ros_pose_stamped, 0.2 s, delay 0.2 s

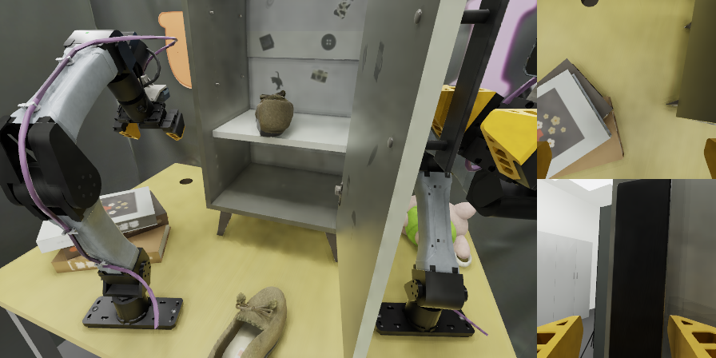R -172 -154 503, -24 87 43, 97 23 6, 49. L 253 298 335, 55 -5 -83, -7 -100 0, 93. Camera -407 3 561, 89 2 -46, 3 -100 0
right_pose: {position: {x: -0.1718, y: -0.1539, z: 0.5031}, orientation: {x: -0.310, y: -0.435, z: -0.536, w: 0.654}}
right_gripper: {position: 0.0492}
left_pose: {position: {x: 0.2530, y: 0.2981, z: 0.3355}, orientation: {x: 0.957, y: -0.035, z: 0.288, w: 0.013}}
left_gripper: {position: 0.0930}

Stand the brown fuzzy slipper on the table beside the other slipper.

right_pose: {position: {x: -0.1674, y: -0.1502, z: 0.4983}, orientation: {x: -0.337, y: -0.433, z: -0.524, w: 0.652}}
right_gripper: {position: 0.0497}
left_pose: {position: {x: 0.2178, y: 0.2530, z: 0.3643}, orientation: {x: 0.938, y: -0.039, z: 0.344, w: 0.026}}
